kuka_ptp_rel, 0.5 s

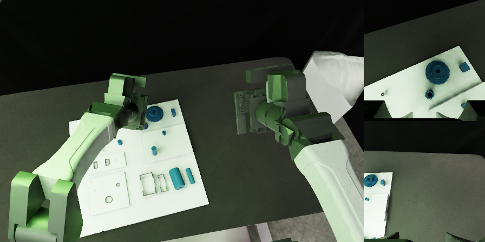R joints 1 73 71 -42 0 0, 334 -249 220, 72 1 -69, 0 -100 0, 74. L joints -23 118 93 -28 -1 -1, 465 56 85, 57 -22 -79, -37 -93 0, 37. Camera 14 -4 827, 50 -9 -86, -19 -98 0

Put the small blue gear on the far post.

L: PTP_REL {A1 -0.52, A2 2.37, A3 1.36, A4 1.01, A5 -0.12, A6 0.21}
L: GRIP(36.8)
